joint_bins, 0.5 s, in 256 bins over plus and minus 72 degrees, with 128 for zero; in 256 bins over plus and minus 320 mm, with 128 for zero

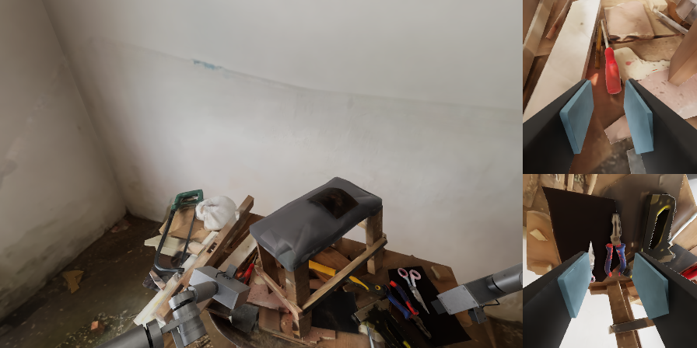R joints 124 -49 54 94 52 -84 13, 408 -487 145, 24 16 -96, -31 95 8, 41. L joints -104 -101 144 -64 21 41 -38, 535 76 54, 62 -35 -70, -49 -87 1, 29. Torso joints 238. Base. Camera 64 2 793, 82 -1 -57, 0 -100 1

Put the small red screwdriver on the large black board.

128 128 128 128 128 128 128 130 128 126 127 133 132 124 126 92 128 128 128 128
